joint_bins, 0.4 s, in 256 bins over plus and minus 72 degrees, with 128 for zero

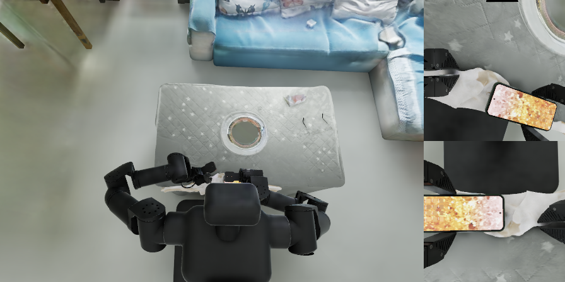R joints -8 -39 65 -128 59 73 83, 233 -123 38, 0 7 -100, 100 0 0, 67. L joints -42 50 -81 -124 57 61 12, 252 61 27, 12 -32 -94, -93 -36 0, 9. Camera 45 49 1335, 31 0 -95, 1 -100 1

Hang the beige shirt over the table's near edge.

129 128 127 129 127 127 127 61 128 128 128 128 128 128 128 0
